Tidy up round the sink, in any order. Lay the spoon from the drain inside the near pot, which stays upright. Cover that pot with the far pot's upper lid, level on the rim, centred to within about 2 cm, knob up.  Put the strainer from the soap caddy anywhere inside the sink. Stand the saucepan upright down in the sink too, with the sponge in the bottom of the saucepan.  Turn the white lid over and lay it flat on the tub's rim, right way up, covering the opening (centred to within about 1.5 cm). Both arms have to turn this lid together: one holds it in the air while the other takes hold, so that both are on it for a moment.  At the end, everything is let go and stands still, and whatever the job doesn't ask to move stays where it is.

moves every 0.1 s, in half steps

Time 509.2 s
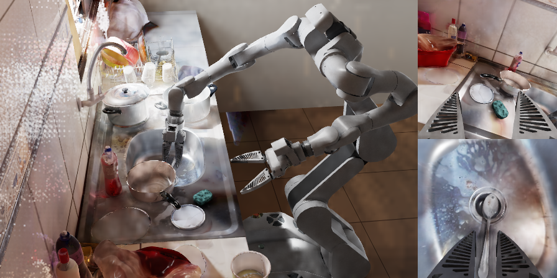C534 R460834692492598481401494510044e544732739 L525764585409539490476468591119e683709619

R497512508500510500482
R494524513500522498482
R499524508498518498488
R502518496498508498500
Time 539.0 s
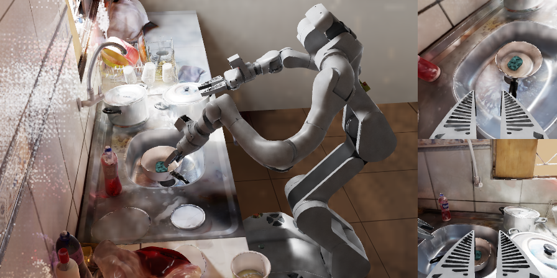C534 R493754720409532476474500597047e655733727 L464792636448582523562518577055e559719557

L481482345490474513500
L486488354491476511500
L488490356493474511500
L488488356493474511500
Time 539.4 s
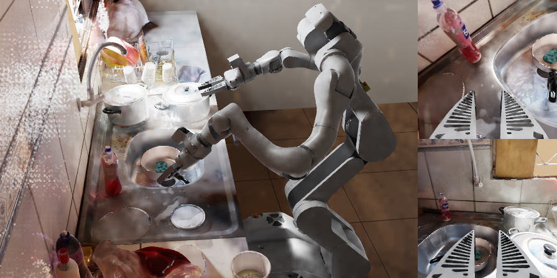C534 R493754720409532476474500597047e655733727 L460788606438578507545528585055e571716546

L490492358493476511500e552460451
L488490358491476511500e548452453
L483484347490474513500
L484482351492474513500
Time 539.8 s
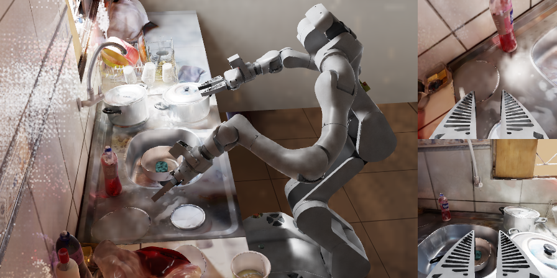C534 R493754720409532476474500597047e655733727 L457785578431572492527536589055e580710538

L477490348490472513500
L468496352490470513500
L449502363490470515492
L434508370490468515492
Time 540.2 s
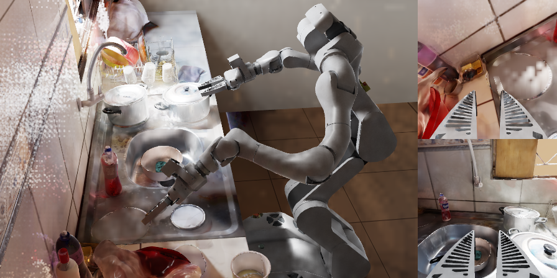C534 R493754720409532476474500597047e655733727 L449785547428564471504545589049e582710538

L417518392492470515487
L404516407492470517492
L416514440496478514492
L433508466499484510500
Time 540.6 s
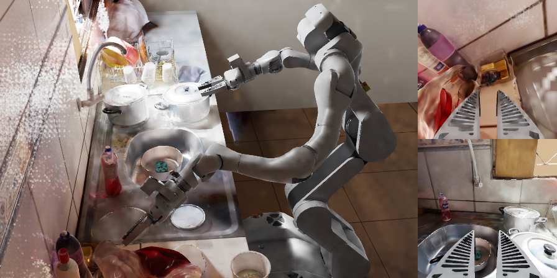C534 R493754720409532476474500597047e655733727 L434789530430555455484549585035e571716545

L461502488499492506500e471516529
L482496502e490512513
L497500506
L502504502
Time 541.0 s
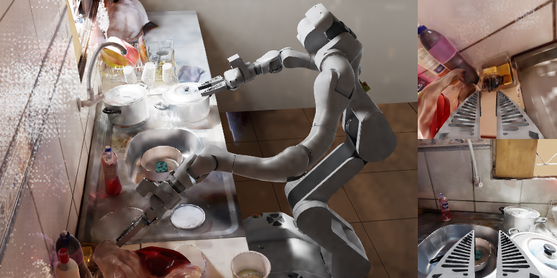C534 R493754720409532476474500597047e655733727 L430789529430554453481549585033e567717548

hold
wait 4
L487514490500500500494
L474528481500500500494
L466528478500502500493
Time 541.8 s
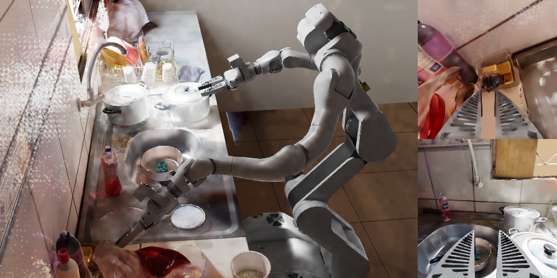C534 R493754720409532476474500597047e655733727 L427793526430554453481549585026e565717550

L462522478
L466516480500500502495
L471512487
L482506496500500502478
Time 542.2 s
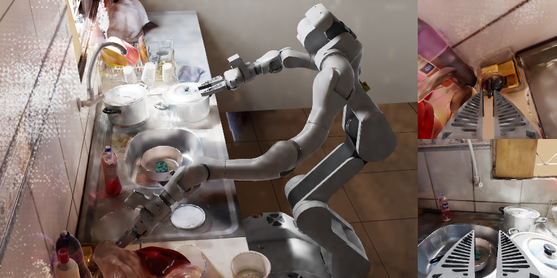C534 R493754720409532476474500597047e655733727 L422797522430554453481549585014e560716554

L492498501500500500479
L496498502500500500493
L498500500500500500493
L500502502500500500493
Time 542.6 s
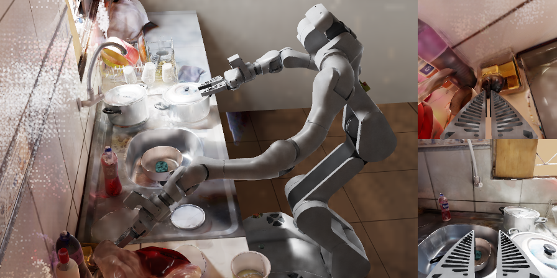C534 R493754720409532476474500597047e655733727 L421797522430554453481549585007e559716554

hold
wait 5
L505476511
L510452519
L524452557501508494493
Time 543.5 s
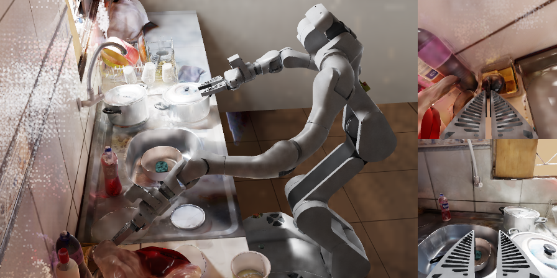C534 R493754720409532476474500597047e655733727 L422791527430554454482549585007e561715552

L538466595503514488493
L545478622504518484493
L546486628504520482493
L543490634504520482493
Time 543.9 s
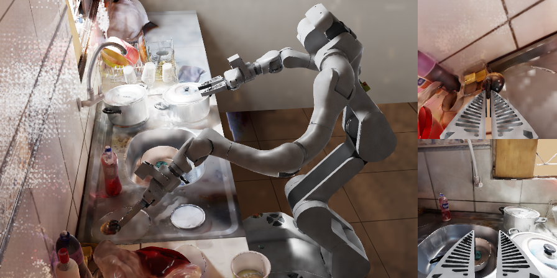C534 R493754720409532476474500597047e655733727 L430786551431563464498548588007e563716550

L541488633504520484493e492518517
L537492641506520485493
L534498645506520485493
L528500646506520485493
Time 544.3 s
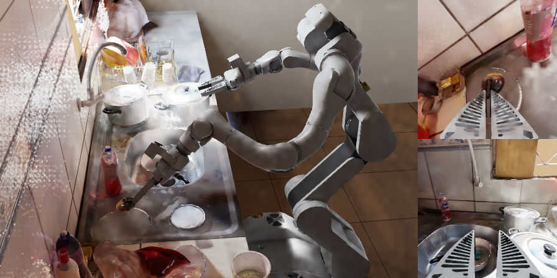C534 R493754720409532476474500597047e655733727 L438786579434571476515544589007e560719556

L522498645506520485493
L516502647506520487493
L507500634503518488493
L505502637504516486493e437462555
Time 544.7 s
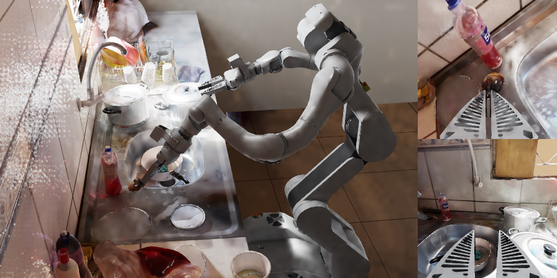C534 R493754720409532476474500597047e655733727 L442788605439578486530539587007e551716564

L503504639504516486493e438462566
L499506639505516491493
L502518643505516489493
L503556621505514491493
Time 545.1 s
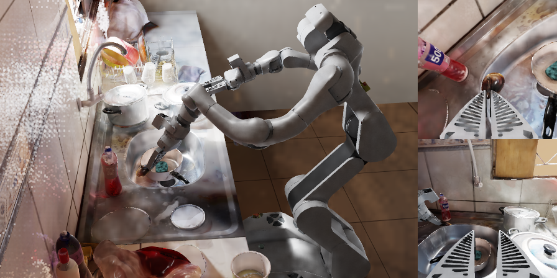C534 R493754720409532476474500597047e655733727 L444794636447585496545532583007e540710579

L497582600505512492493e468472567
L496610558503506494493e482488554
L481614524
L491612511
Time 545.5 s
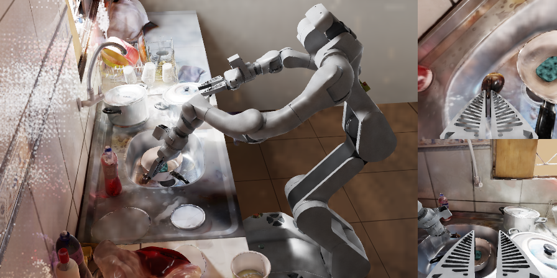C534 R493754720409532476474500597047e655733727 L443816646449586498549530582007e536709591

L499604510
L501580506
L503564506
L502534504
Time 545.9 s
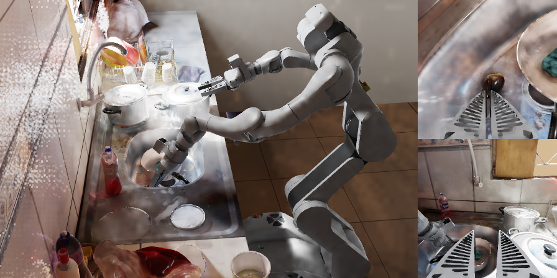C534 R493754720409532476474500597047e655733727 L443831647449586499549530582007e537712598

L504512504
hold
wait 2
L502502500500500500519
L500502500500500500519
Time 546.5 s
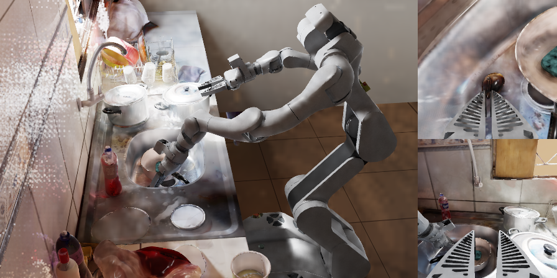C534 R493754720409532476474500597047e655733727 L443832647449586499549530582016e537712599

L500500500500500500516
hold
hold
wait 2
L512476499
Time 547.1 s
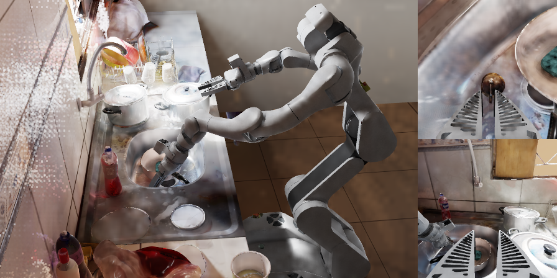C534 R493754720409532476474500597047e655733727 L443831647449586499549530582024e538713597

L526452499502502502500
L534420486507510509500
L535400472512518515500
L531384453517522524500
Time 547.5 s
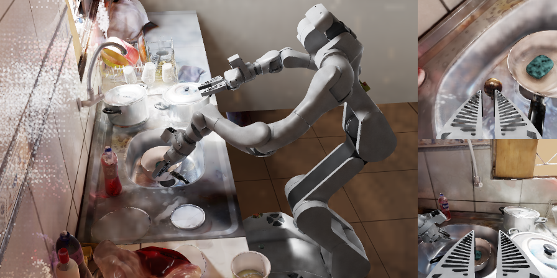C534 R493754720409532476474500597047e655733727 L449812647442581511554528579024e544714575

L532380445521524527500
R497504470502496498500 L538384432526518523500
R495508439504494496500 L545390421530510519500e629462357
R491512398507488493500 L557406406533500514504e647456375
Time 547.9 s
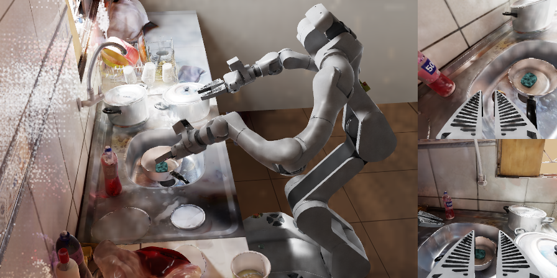C534 R493756711410535473471499596047e653735729 L455786636432565533558521578025e565706545

R490512372507482491500e445538540 L578434400536496506504
R488510358509480491500e417554539 L584446397536490500506
R484510353509480491500 L583450388536484498500
R482508359511482491500 L583454388539484496505
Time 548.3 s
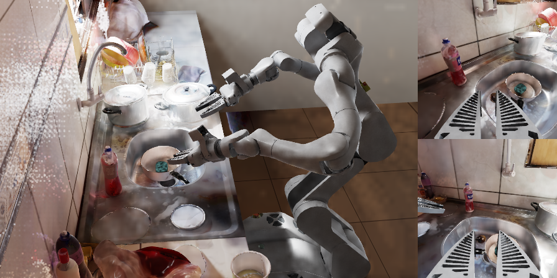C534 R492761681418545463459499591047e638745733 L468770618427552544553501585032e591691531

R479506365511482493500 L581452384539482496500
R476508371511482495500 L613466386547482489505e719538504
R476514375509482495500 L642458365560478487500e766568518
R477520379509484493510 L661444317570470484505e802568534
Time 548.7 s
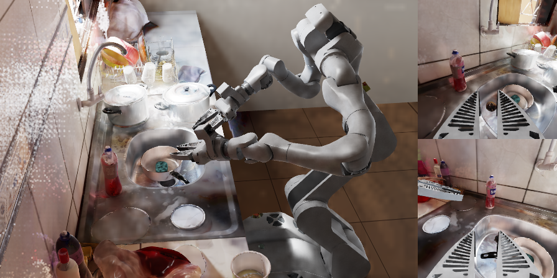C534 R491766653427553456446496584049e613756724 L473760618426542552553489584037e606693530

R479524381509484493510 L674440254575460480500e824548550
R483530381507484493515 L683444209573454478505e821520564
R484536388507484491511 L689448193571452476500e799494576
R486540394509484493516e403496467 L673466228559458478500e741474573
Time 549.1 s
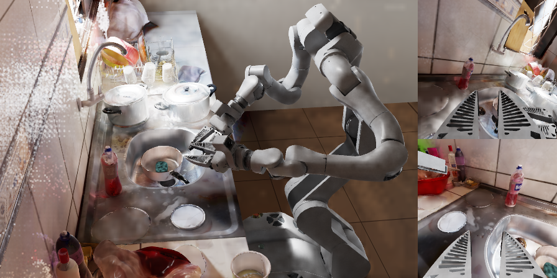C534 R490775629437560451436497577067e593758716 L490745592421527554541458581042e637701535

R485542396509484493512 L644484295544468481500e670468563
R489544396505484492518 L581518406524484487500e575480534
R493544397505484492513 L524514483509496495500
R493548405507486493520 L502504498
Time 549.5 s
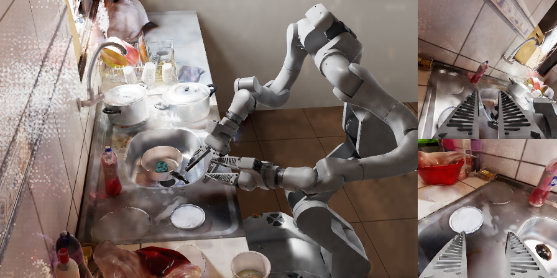C534 R490787609448567447427498569088e581756708 L504745573417525550530444577042e655697542

R492548407505486494515e431480472
R492548409505486494521e428476476
R487550416507488495515
R490538424505490494515
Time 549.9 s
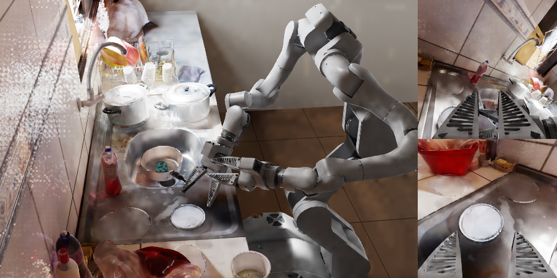C534 R491799591457572445421499561113e569752702 L504745573417525550529444577042e655697542

R491528437502490496509
R490512465500494500505e471484487
R489498489
R496496500
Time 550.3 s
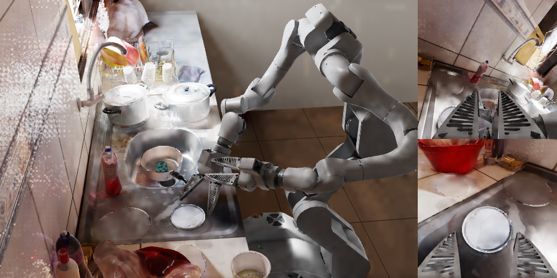C534 R489801585459573444419500559119e565749699 L504745573417525550529443577042e655697542

hold
R502498496
R502498496
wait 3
R496502496
R493508491500502498500
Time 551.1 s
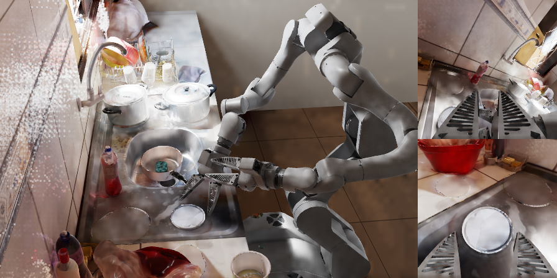C534 R489802585460573444419500559119e565749698 L504745573417525550529443577042e655697542

R493514489
R493512491
R491512493e486494502
R489512495e484492502
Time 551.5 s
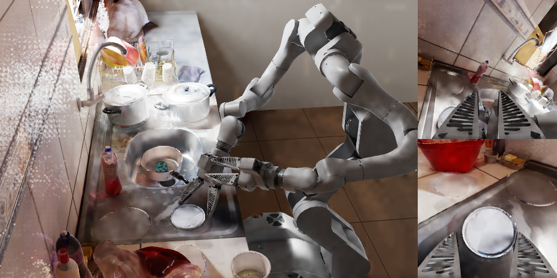C534 R489804582460573444419501559119e563748697 L504745573417525550529443577042e655697542

R486512496
R490510499
R496510500
R498508502
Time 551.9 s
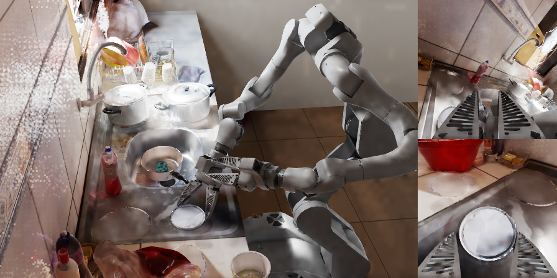C534 R487806582460573444419501559119e562748697 L504745573417525550529443577042e655697542

R500508504
R497506506
R497506506
R499506506
R499506506502500500495
R497506506502500500495
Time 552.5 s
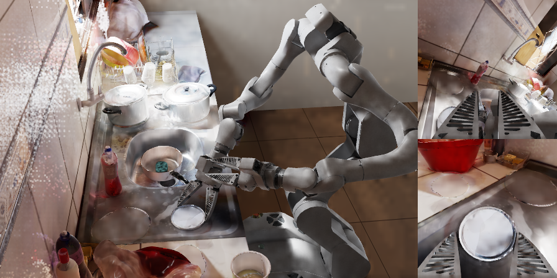C534 R487805581460572444420501559116e562748697 L504745573417525550529443577042e655697542

R499506506502500500490
R500506504502500500490
R502506504502500500490
R502506504502500500495
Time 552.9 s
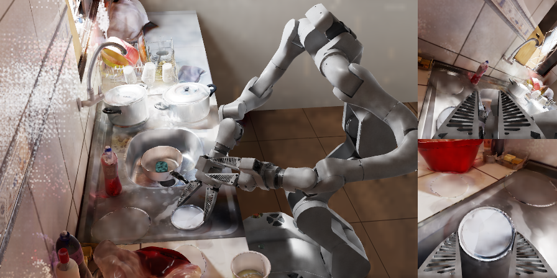C534 R487805582459572444420501560113e562748697 L504745573417525550529443577042e655697542

R500500500500500500495
R500500500500500500495
R500500500500500500505
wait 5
R500474502
R500448502498498502500
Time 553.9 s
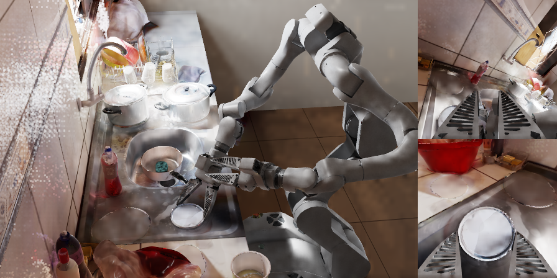C534 R487802582459572444419500559113e562748699 L504745573417525550529443577042e655697542

R502410500478494514500
R497386506463490526500
R485390523452488533500
R481402528446486532500
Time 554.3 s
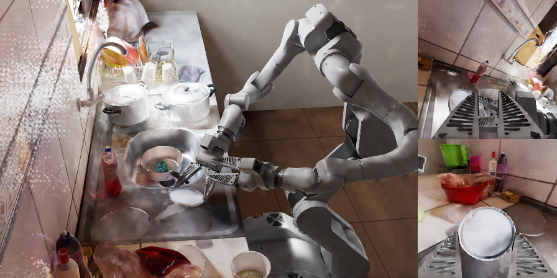C534 R485779582454545424415501552113e565751717 L504745573417525550529443577042e655697542

R471418541446484530500
R467430541449482528500
R474462531468490517500
R468458531468492517500e517508494 L483504508
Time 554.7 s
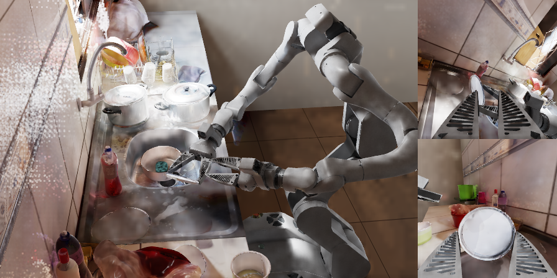C534 R480767588458512410409501542112e570752730 L503746573417525550529443577042e655697542

R464438530455486523500e507510458 L464506516
R469450529460488520500 L458504519498500500500
R473460521470492515500 L458502519
R479468510483496506500 L475502511
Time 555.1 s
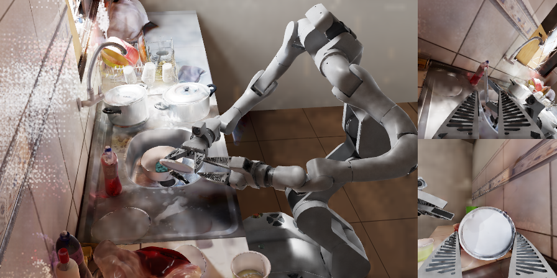C534 R476760592466487407406499534112e570753722 L496747577417525550529443577042e649699539

R485478504494500503500 L490498501
R492484503
R494488503
R494490503
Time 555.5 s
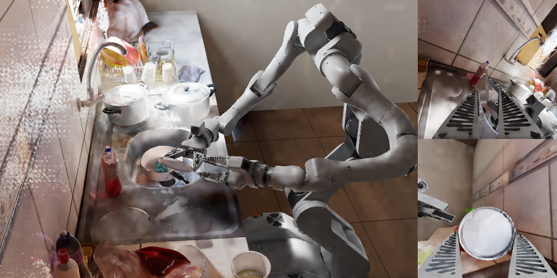C534 R475759592467485407406499534112e569753721 L496747577417525550529443577042e648699539

R494490503
R494492501
R496494502
R498496502
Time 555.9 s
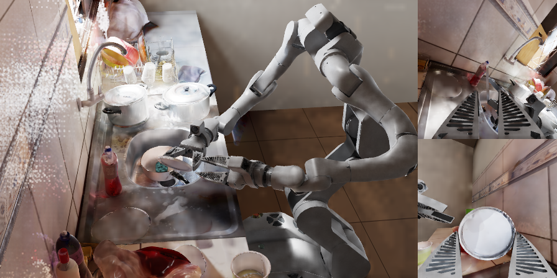C534 R474758592466485407406499534112e569753721 L495747577417525550529443577042e648699539

hold
hold
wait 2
L478508514500498498495
L455516527498496498495
